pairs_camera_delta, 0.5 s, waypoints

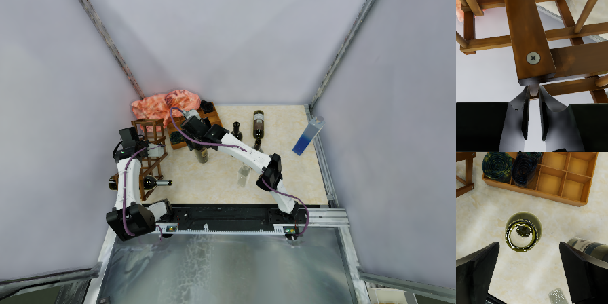R -140 -68 865, -35 -25 90, 85 -49 19, 85. L -469 -19 864, -36 -12 93, 1 99 13, 12. Camera 973, -2 -47 -88

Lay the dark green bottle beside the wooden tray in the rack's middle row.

R: position x=-21 y=-10 z=+17 rotation rx=+0.6 ry=-3.0 rz=+0.3 grip=+1 | L: position x=+0 y=+0 z=+0 rotation rx=-0.5 ry=+0.0 rz=+0.0 grip=-12
